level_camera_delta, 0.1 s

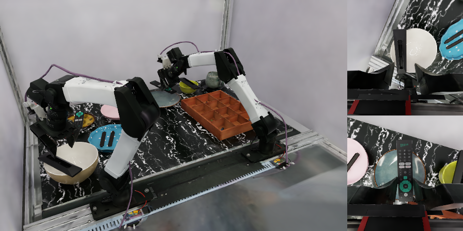R -43 612 1350, -53 66 54, 71 0 70, 44. L -376 547 719, -37 89 24, 53 -1 85, 60. Camera 705, 0 51 86, 100 0 0

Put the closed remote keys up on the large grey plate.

R507526495496500495485 L500508497497500496499
